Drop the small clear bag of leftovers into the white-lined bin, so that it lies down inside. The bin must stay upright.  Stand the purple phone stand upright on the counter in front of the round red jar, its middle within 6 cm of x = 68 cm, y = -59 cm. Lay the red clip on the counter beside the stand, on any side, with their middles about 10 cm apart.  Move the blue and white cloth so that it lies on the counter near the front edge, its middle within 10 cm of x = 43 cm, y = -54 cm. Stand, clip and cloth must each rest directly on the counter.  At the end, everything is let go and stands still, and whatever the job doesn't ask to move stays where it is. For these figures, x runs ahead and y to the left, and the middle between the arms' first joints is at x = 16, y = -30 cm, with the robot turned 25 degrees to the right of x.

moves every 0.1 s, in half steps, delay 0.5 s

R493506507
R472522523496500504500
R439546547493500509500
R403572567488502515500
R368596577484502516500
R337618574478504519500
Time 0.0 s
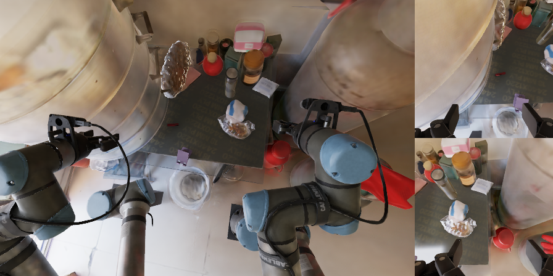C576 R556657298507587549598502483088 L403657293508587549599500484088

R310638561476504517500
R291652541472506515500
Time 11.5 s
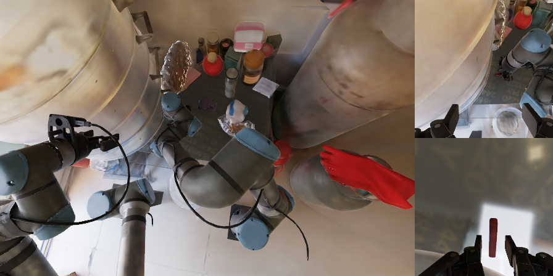C576 R431760332480598499506500400036 L403657293508587549599500484088

R500480500500500500490
R500458500
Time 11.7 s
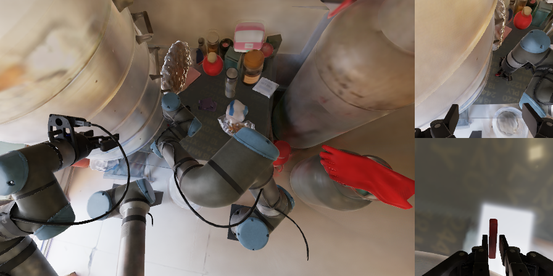C576 R431761332480598499506500400015 L403657293508587549599500484088

R539430506500516500490
R574418514500534502490
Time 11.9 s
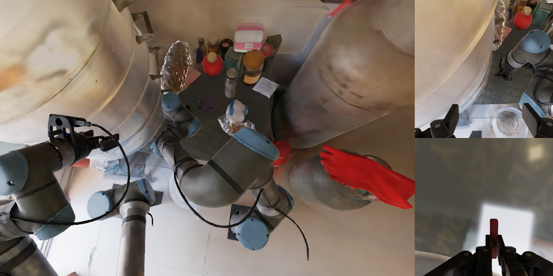C576 R431761332480598499506500400011 L403657293508587549599500484088

R568444513500530502490
R529476505500514500490
hold
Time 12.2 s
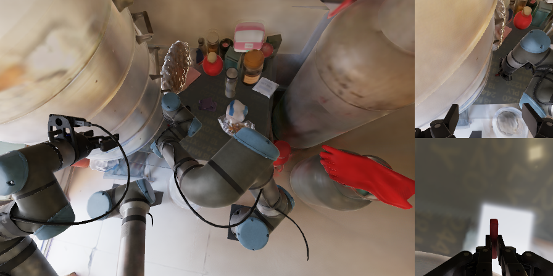C576 R431760332480598498506500400011 L403657293508587549599500484088

hold
hold
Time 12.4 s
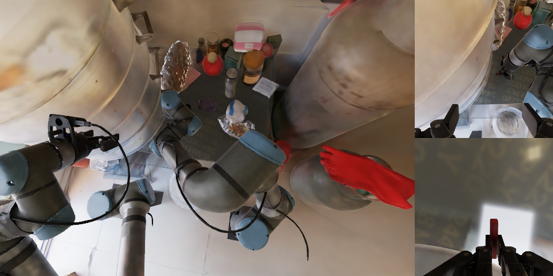C576 R435753332480598499501500400011 L403657293508587549599500484088

hold
R531510511500512500490
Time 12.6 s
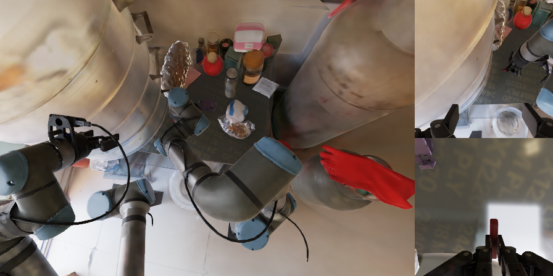C576 R441748333479598501491500400011 L403657293508587549599500484088

R605534525500542500490
R674556529500568500490
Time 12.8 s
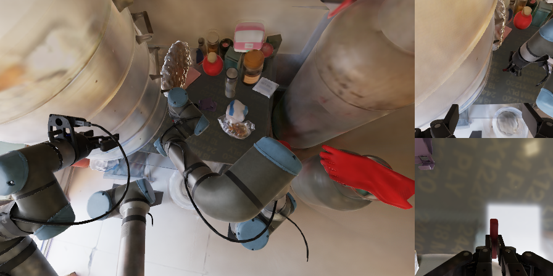C576 R441749333480598501491500400011 L403657293508587549599500484088

R665550520500566502490
R589526506502536502490
R526506501502510500490
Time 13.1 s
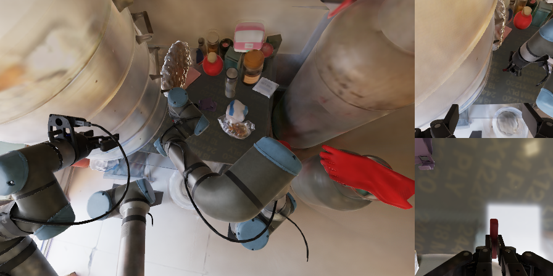C576 R441749333480598502491500400011 L403657293508587549599500484088

hold
hold
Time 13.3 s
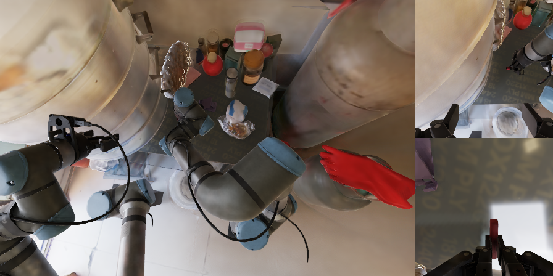C576 R451752336480598504477500403011 L403657293508587549599500484088

hold
hold
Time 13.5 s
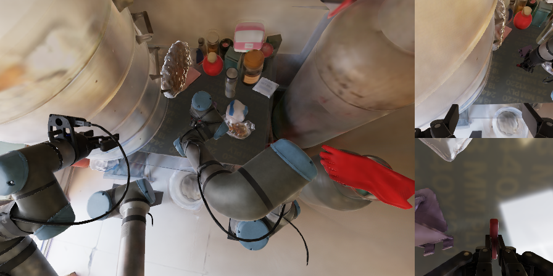C576 R466757338481598508458500409011 L403657293508587549599500484088

hold
hold
